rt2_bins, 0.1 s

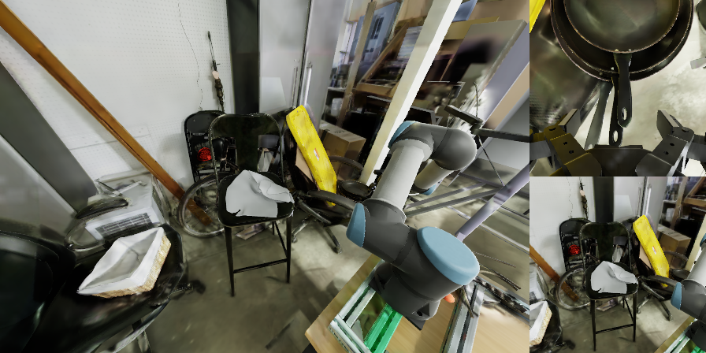R 329 -717 631, 16 -11 -98, -58 -82 0, 85. Camera 82 478 1396, 65 -50 -57, -60 -80 2

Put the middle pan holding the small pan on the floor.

0 128 128 128 128 128 128 11
